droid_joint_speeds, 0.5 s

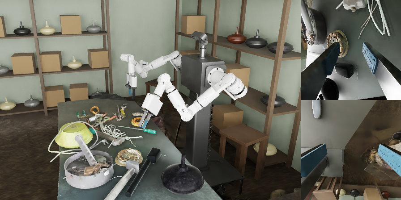R joints -37 53 70 -99 59 132 29, 412 -414 48, 1 3 -100, 3 -100 -3, 94. L joints -131 -109 121 -101 30 122 38, 570 335 123, 56 26 -79, -61 -51 -60, 41. Camera 1035 1737 821, -32 -88 -34, -94 34 0

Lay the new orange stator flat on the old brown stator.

[0.00, 0.00, 0.00, 0.00, 0.00, 0.00, 0.00, 0.00, -0.13, -0.21, 0.19, 0.15, -0.76, 0.27, -0.92, 0.57]
